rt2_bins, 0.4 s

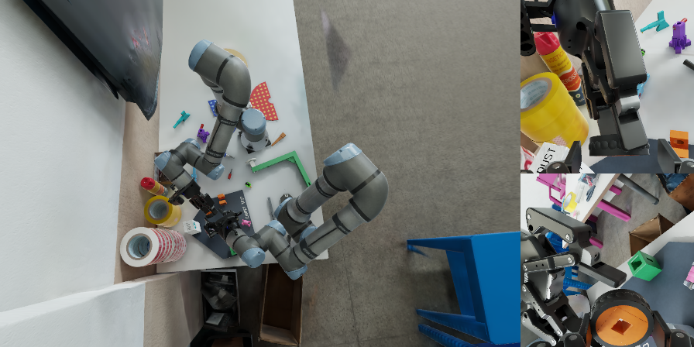R 347 13 213, -27 82 -50, 55 -29 -78, 56. L 344 28 221, 31 -76 -57, -94 -17 -29, 70. Camera 219 244 1429, -11 -24 -96, -91 42 0

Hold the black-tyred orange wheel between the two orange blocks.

0 128 128 128 128 128 128 208 129 126 126 128 128 128 50
